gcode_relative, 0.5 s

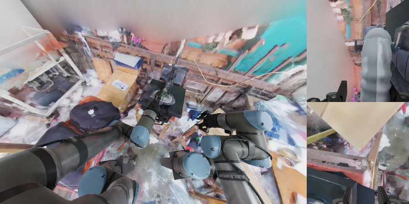R 229 -363 196, 33 14 -93, -88 42 -24, 40. L 398 -112 297, 85 -47 -24, -20 12 -97, 58. Camera 53 5 747, 55 -12 -83, -12 -99 7

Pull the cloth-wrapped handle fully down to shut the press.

T1 G91 G1 X0.0 Y2.1 Z-6.9 A-0.1 B0.4 C-0.7 S40.1
T2 G91 G1 X-3.7 Y2.6 Z-28.6 A-0.5 B-1.6 C0.0 S57.6
